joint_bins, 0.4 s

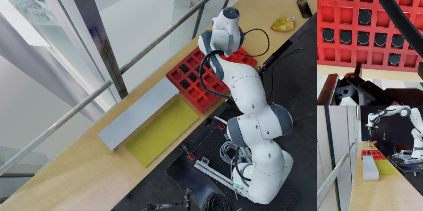R joints 11 30 -45 -90 22 112 -44, 613 -293 300, 0 -2 -100, -10 99 -2, 88. Camera 341 362 1466, 20 -19 -96, -67 -74 1

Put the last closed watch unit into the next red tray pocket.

131 123 128 126 124 127 132 254
